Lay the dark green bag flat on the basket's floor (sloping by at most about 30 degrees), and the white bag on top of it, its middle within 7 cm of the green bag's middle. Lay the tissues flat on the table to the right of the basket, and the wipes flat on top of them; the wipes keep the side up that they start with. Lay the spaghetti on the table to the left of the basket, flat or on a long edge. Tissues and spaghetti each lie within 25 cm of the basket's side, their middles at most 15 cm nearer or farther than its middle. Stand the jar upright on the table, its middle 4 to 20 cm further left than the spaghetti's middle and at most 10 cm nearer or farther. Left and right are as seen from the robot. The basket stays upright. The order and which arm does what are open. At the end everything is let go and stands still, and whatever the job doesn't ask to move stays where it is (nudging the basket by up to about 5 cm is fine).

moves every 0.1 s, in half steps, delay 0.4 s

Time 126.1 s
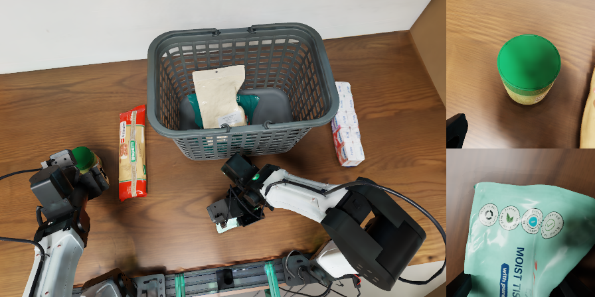C566 R506706288472595484457502590053 L404682312471566569592500539097

R475414523511500511490
R477436522509500511490
R480458520509500509490
R484474516507500507490
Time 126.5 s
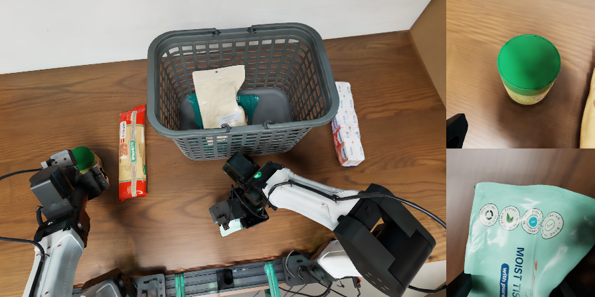C566 R509700286475595481458507590053 L404682312471566569592500539097

R484478514507500507490
R484478516507500507490
R484478516507500507490
R487482513505500507490
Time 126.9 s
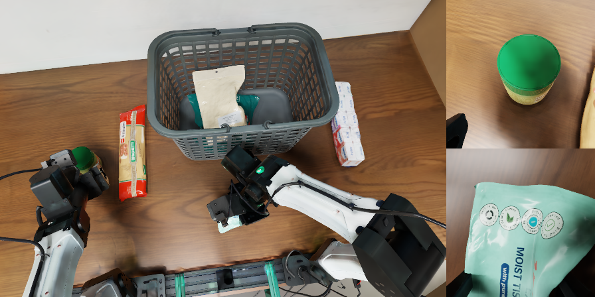C566 R508693287474595482457505590052 L404682312471566569592500539097

R491488507504500504490
R496494504
R498498502
hold
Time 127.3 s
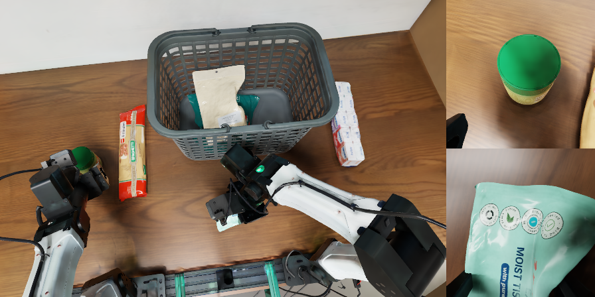C566 R506692288473595484457503590052 L404682312471566569592500539097

hold
hold
R518498502500508500490
R536496502500518500490
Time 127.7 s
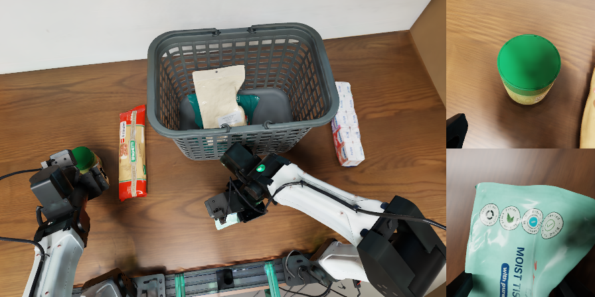C566 R506691289472595485457502590052 L404682312471566569592500539097

R560496503500530500490
R585508495496540496490
R595516494493544493490
R595518498493546493490
R594518504493548493490
R592516504492548495490
